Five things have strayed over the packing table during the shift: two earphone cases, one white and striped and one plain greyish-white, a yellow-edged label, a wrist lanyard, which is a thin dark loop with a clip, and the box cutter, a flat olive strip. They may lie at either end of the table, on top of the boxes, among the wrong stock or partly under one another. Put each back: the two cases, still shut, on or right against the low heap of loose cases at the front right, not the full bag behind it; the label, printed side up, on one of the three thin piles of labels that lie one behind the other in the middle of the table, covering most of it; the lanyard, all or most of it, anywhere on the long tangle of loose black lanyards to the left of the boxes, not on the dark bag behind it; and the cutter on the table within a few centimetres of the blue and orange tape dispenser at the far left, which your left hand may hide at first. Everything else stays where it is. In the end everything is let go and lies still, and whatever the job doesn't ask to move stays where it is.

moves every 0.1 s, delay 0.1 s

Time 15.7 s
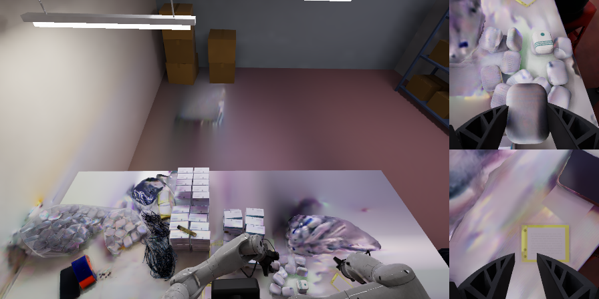C545 R657801327519597518567500425025e627669282 L573799334555583492490497401045e468754302

L557529501502499499490
L541534500e546488486
Re500500500 L520519498e523492494
Re500500500 L505506498e505496502
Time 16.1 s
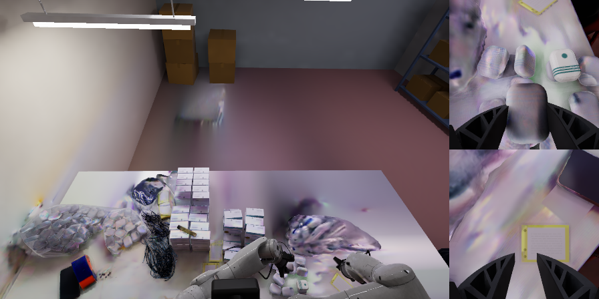C545 R657801327519597518567500425025e627669282 L592810336556583495491500400045e487750299

L509514502
Re500500500 L507515503e510493503
L505513500
Re500500500 L503505503e502496504
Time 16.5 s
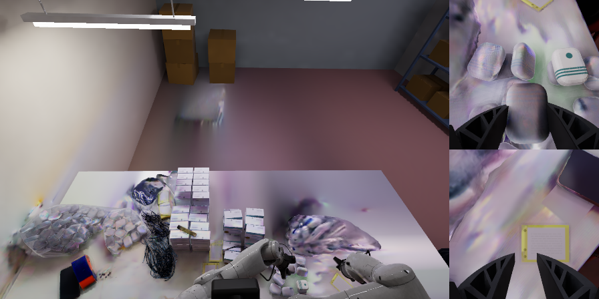C545 R657801327519597518567500425025e627669282 L595815337556583495491500400045e491748299

L502510501
L501512502
Re500500500 L500509500e501497503
L501507500
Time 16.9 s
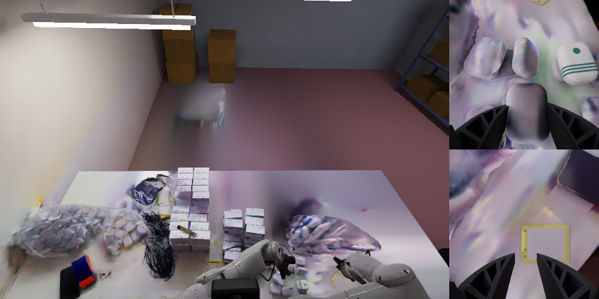C545 R657801327519597518567500425025e627669282 L596819336556582494492499400045e492746300

L499505503
L499503502
hold
hold
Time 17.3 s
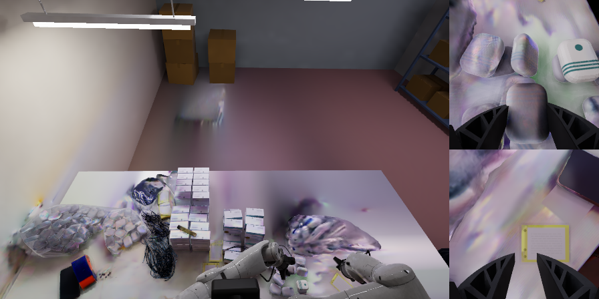C545 R657801327519597518567500425025e627669282 L595820337556583495492499400045e492746300

L501499501501499500514
L501499501501499500511
L500500499500500500509
L499502500
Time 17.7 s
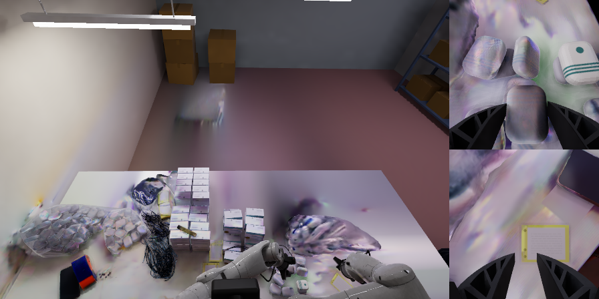C545 R657801327519597518567500425025e627669282 L596819337556583496492500400055e493746300

hold
hold
L499487500
L497475501
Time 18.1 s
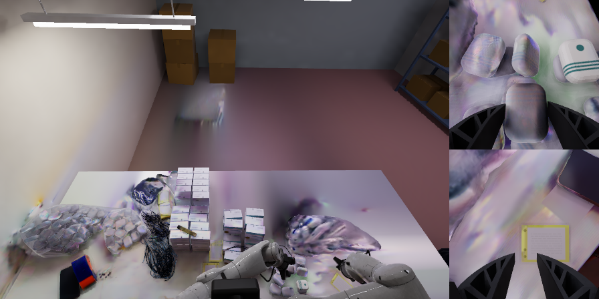C545 R657801327519597518567500425025e627669282 L595818337555583495492499400055e490747300

L478463508500494498500
L459458516500489497500
L445465519500487496500
L440471521500487496500
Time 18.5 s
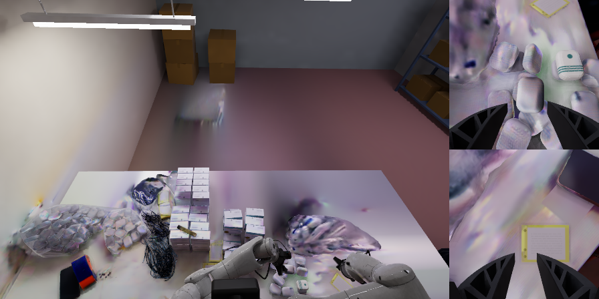C545 R657801327519597518567500425025e627669282 L582802341558581503505500400055e475753300

L434482523500487497491
L432489525501486497491
L431497525500486497488e453514473
L431502525500487497492
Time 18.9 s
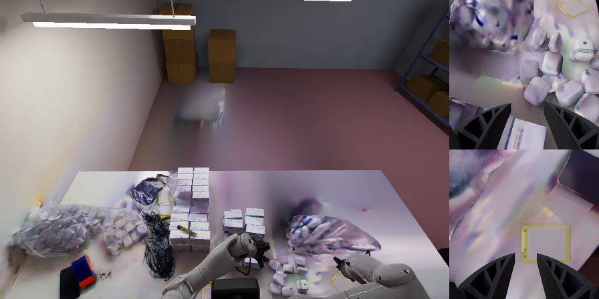C545 R657801327519597518567500425025e627669282 L556795350561578515523500403044e455759293

L431504524500487498490
L431504524500487498493
L440503522501488498492
L448503518500490498495e482502475
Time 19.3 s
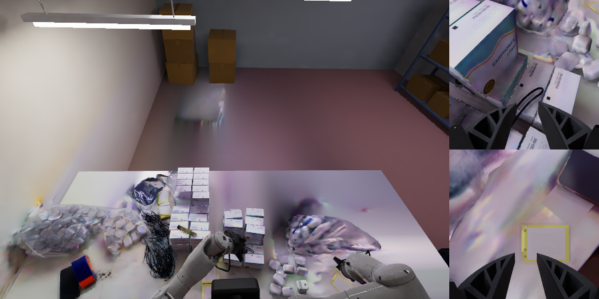C545 R657801327519597518567500425025e627669282 L530796359560575526540500408033e442761283

L464502511500493499500e491503481
L474503508500495499500
L488501503
L494501502
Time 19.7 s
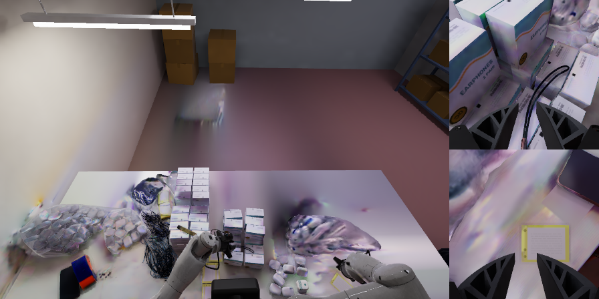C545 R657801327519597518567500425025e627669282 L519796362560574531546500411030e438762277

L500500500
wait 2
L499502500
L499503500
L499505500
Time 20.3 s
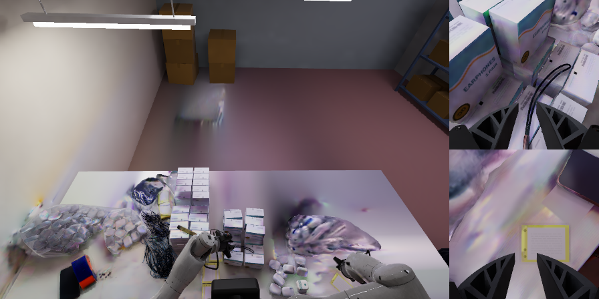C545 R657801327519597518567500425025e627669282 L519796362560574531546500411030e437762276

L499505500
L500505500
L500503500
L500503500e507503495
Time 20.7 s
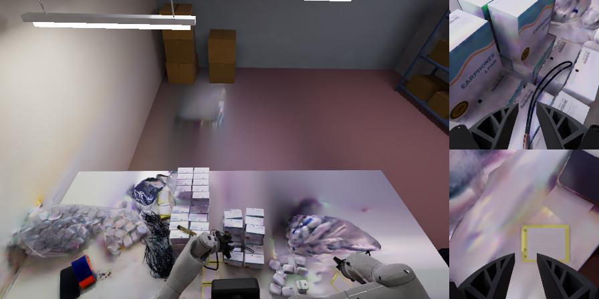C545 R657801327519597518567500425025e627669282 L519798362560574530546500411030e438762276

L500504500e508504494
L501505498
L501505499
L500505500
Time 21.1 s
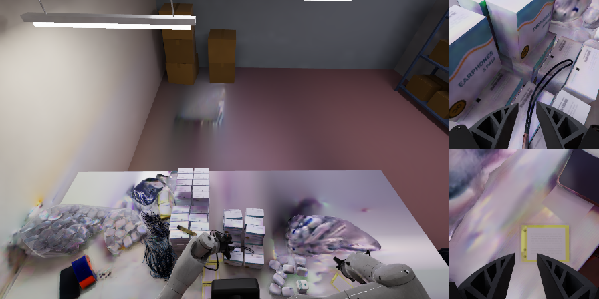C545 R657801327519597518567500425025e627669282 L519799361560574530546500411030e439763274

L500503500
L500503500
L500504500
L500505500e508503494
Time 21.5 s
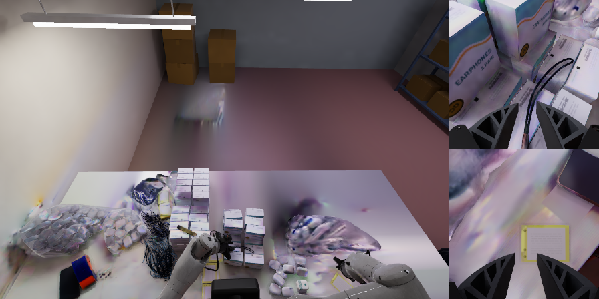C545 R657801327519597518567500425025e627669282 L519800361560574530546500411030e440763274

L500505499e509503494
L501505498
L500504499
L500503500
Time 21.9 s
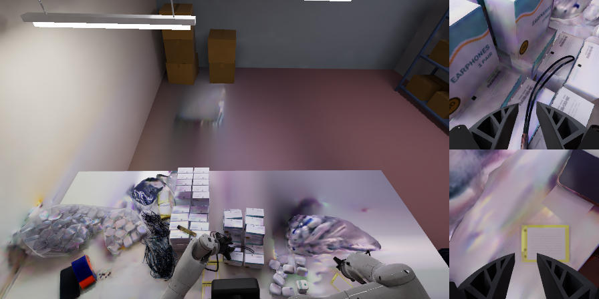C545 R657801327519597518567500425025e627669282 L519802361560574530546500411030e442764272

L500503500
L500505500
L500505500
L500505500e508503495
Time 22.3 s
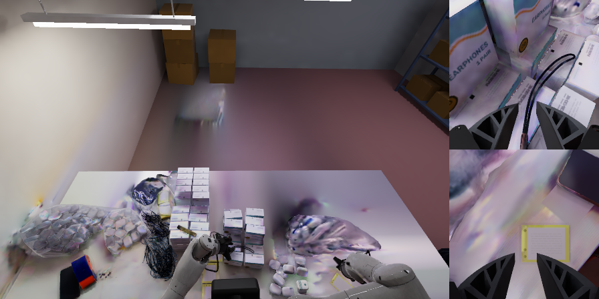C545 R657801327519597518567500425025e627669282 L519803361560574530546500411030e443764272

L500503500e509503495
L501503499
L500504500
L500504500
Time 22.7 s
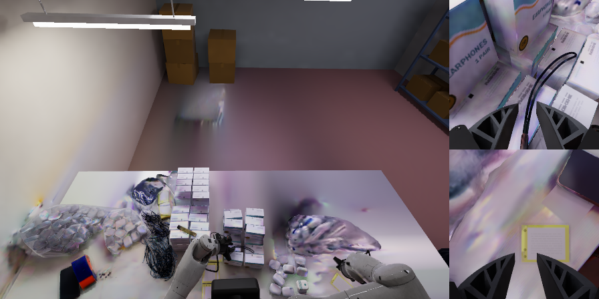C545 R657801327519597518567500425025e627669282 L519804361560574530546500411030e444764271

L500504500
L500504500
L499504500e507502495
L499504500e508502495
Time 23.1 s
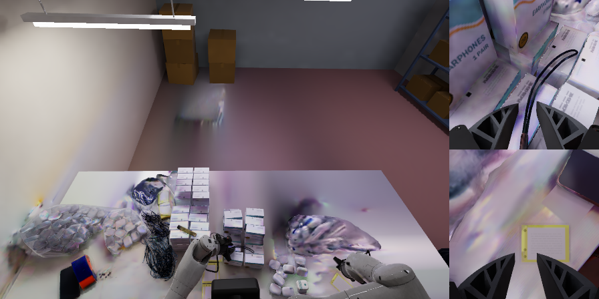C545 R657801327519597518567500425025e627669282 L519805361559574531546500411030e445765270

L501504499
L501504499
L500505499
L499506499
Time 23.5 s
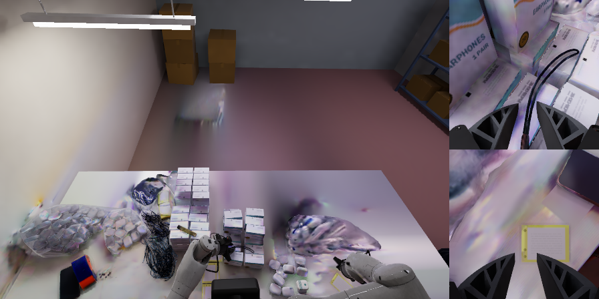C545 R657801327519597518567500425025e627669282 L519806361560574531546500411030e447765270

L500500500500500500500
hold
hold
hold
L500501500500500500470
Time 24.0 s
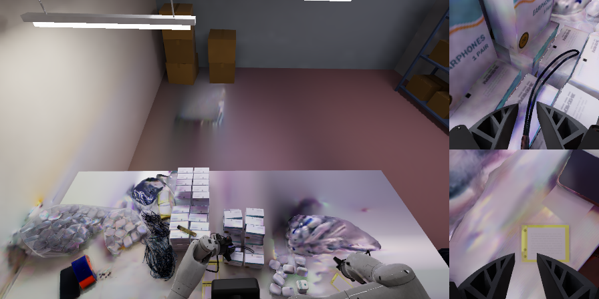C545 R657801327519597518567500425025e627669282 L520806361560574531546500411030e447765270

L500501500500500500470
L500501500500500500483
hold
hold
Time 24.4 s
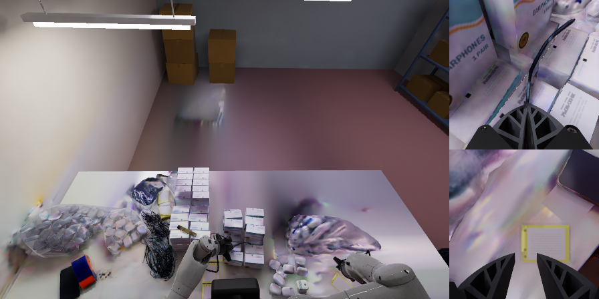C545 R657801327519597518567500425025e627669282 L520806361560574531546500411002e447765270

hold
L500490500
L499480500
L496465501
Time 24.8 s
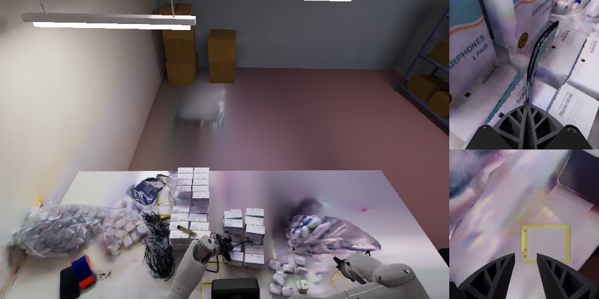C545 R657801327519597518567500425025e627669282 L519804361560574530546499411002e446765270

L493457501
L495471503
L497489504e503500501
L499498501e505501498
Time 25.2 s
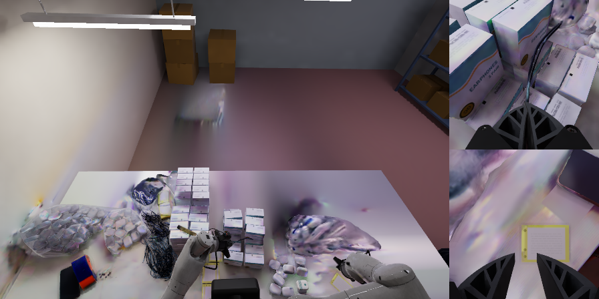C545 R657801327519597518567500425025e627669282 L517793361560574531545500411002e444764273

L501498500
L501498500
L501498499
hold
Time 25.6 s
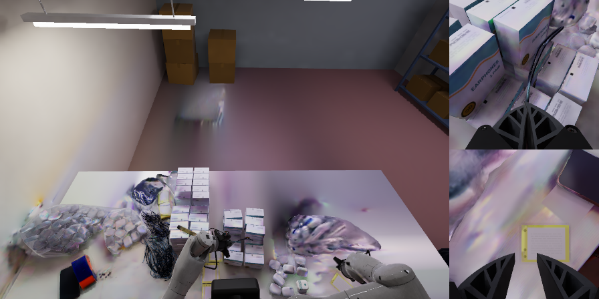C545 R657801327519597518567500425025e627669282 L518792361560574531546500411002e444764272

hold
hold
hold
hold
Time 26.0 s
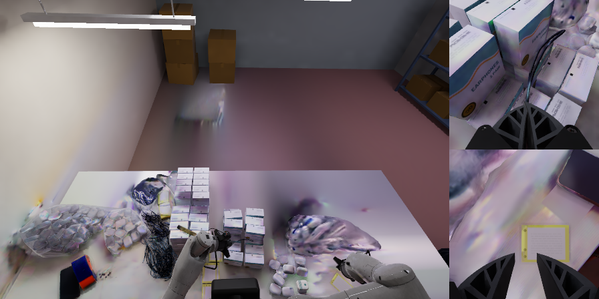C545 R657801327519597518567500425025e627669282 L518792361560574531545500411002e444764272

hold
hold
hold
hold
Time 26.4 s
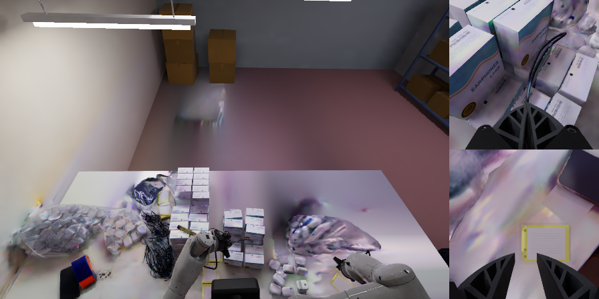C545 R657801327519597518567500425025e627669282 L518792361560574531545500411002e444764272

hold
L490496494500498499499
L481493487501496498499
L463492476502492497499
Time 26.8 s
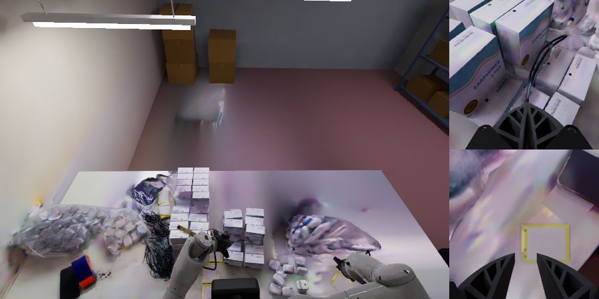C545 R657801327519597518567500425025e627669282 L514790359561572533548500412002e443764265

L450491467502489496499
L441499462502485496499e502488415
L439505462502483496499e516480409
L439514462500480496499
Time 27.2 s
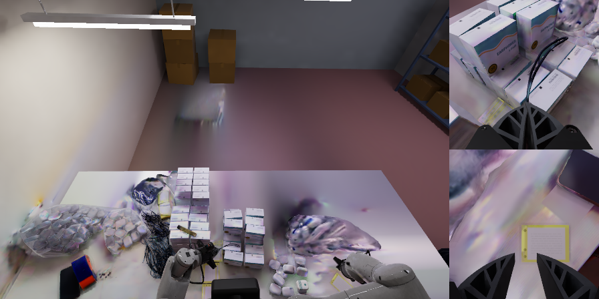C545 R657801327519597518567500425025e627669282 L493787346557566549564502423002e444759239

L438519465500478496499
L436522469500476497499
L434523472499474497499
L433522478499472498499
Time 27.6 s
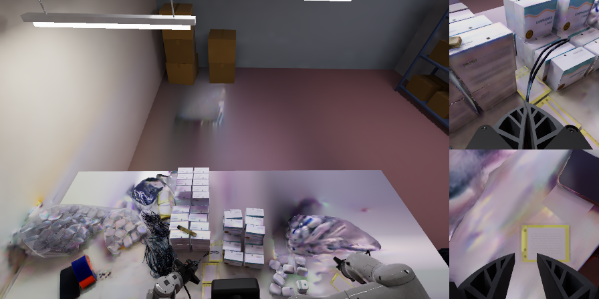C545 R657801327519597518567500425025e627669282 L468793335541561567585501447002e458748215

L432522482499470498499
L433521489499469498499
L432521493498468498499
L432519501498467498499
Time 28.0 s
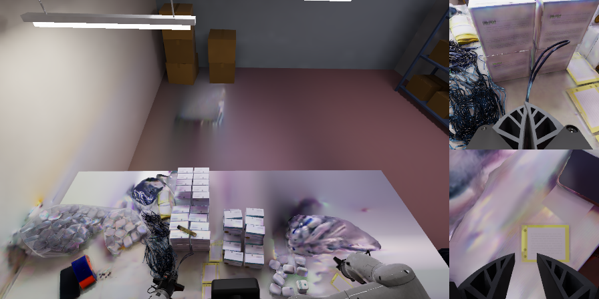C545 R657801327519597518567500425025e627669282 L440801329510562578599499489002e472743212

L433517506499467498499e516517522
L446518527500470498499e506528534
L457521543499473499499
L479520552501483499499
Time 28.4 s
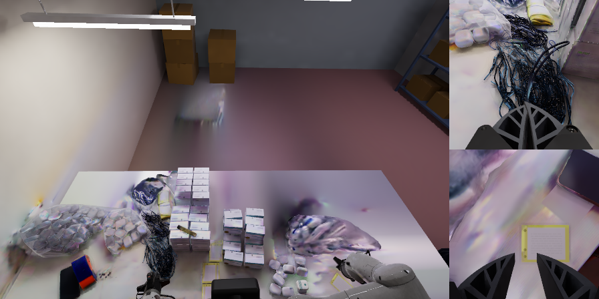C545 R657801327519597518567500425025e627669282 L415811334476566572594498533002e477751223

L494521550502491498499
L500522532501496499499e488515524
L501519519e485508510
L500517507
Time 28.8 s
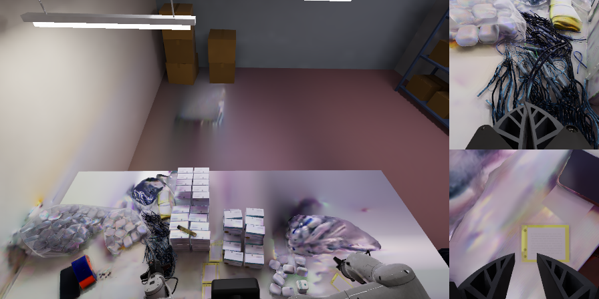C545 R657801327519597518567500425025e627669282 L413819347470565570591497541002e476759236

L500514503
L500507502501500500521
L500502502500499500521
L500500502500499500515
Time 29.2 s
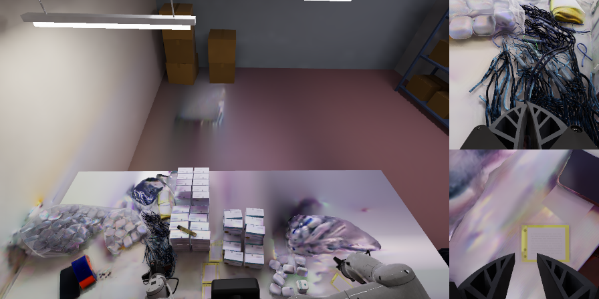C545 R657801327519597518567500425025e627669282 L412823348470565570591497541020e474760236

L501499502e495500498
L501499502e494500498
hold
hold
